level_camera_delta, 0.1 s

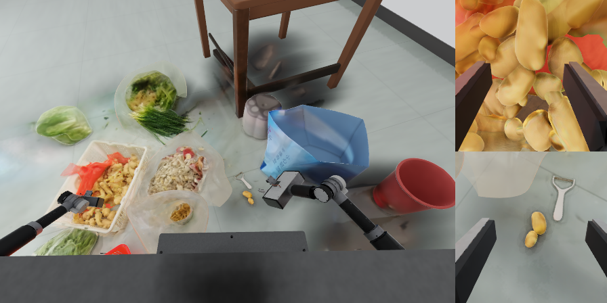R 140 811 326, -45 79 41, 66 -1 75, 50. L -732 995 314, -30 93 21, 95 31 -1, 39. Base. Camera 1097, -2 85 53, 100 3 0

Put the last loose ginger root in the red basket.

R500500500500500500499 L498506501500500500499 B500500500
